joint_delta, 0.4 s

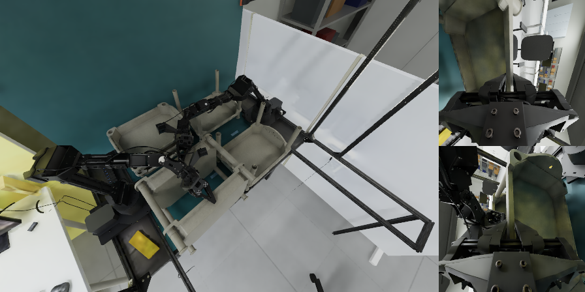R joints -3 38 -41 63 55 1, -118 196 294, -67 65 -34, 46 1 -89, 11. L joints -32 -18 28 -54 42 -14, -311 191 296, -81 -28 -51, -53 -3 85, 15. Camera -451 275 867, 43 -36 -83, -63 -77 0

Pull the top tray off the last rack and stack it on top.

R489502484492503501489 L495496502480496513485
